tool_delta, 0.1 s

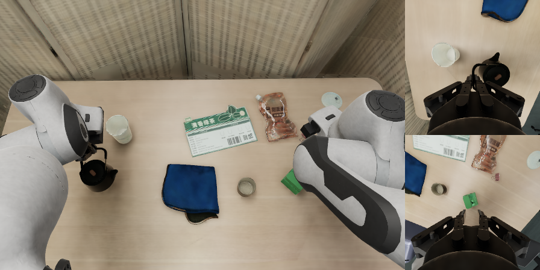R 298 728 234, 0 100 0, 89 0 46, 32. L -335 766 305, -1 100 2, 11 2 -99, 6. Camera 903, -1 91 41, 100 1 0

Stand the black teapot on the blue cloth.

R500500500500500500499 L545520492497501499494
